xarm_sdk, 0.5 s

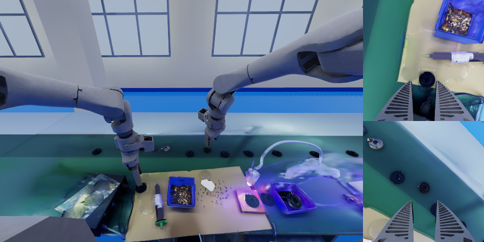R 424 -137 126, 45 -7 -89, 55 -76 34, 57. L 230 221 66, 3 -7 -100, -97 -26 -2, 56. Base. Camera -244 25 602, 89 0 -46, 0 -100 0
right.set_servo_cartesian([423.9, -137.5, 125.9, 158.9, -17.6, 42.5])
right.set_gripper_position(402)
left.set_servo_cartesian([229.9, 220.7, 66.2, -179.1, -4.2, -75.2])
left.set_gripper_position(398)
base.move(0.0, 0.0, 0.0)

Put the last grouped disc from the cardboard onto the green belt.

right.set_servo_cartesian([423.9, -137.5, 125.8, 158.9, -17.5, 42.6])
right.set_gripper_position(411)
left.set_servo_cartesian([221.2, 219.2, 47.3, -179.8, -4.2, -75.3])
left.set_gripper_position(412)
base.move(-0.2, 0.0, 0.0)
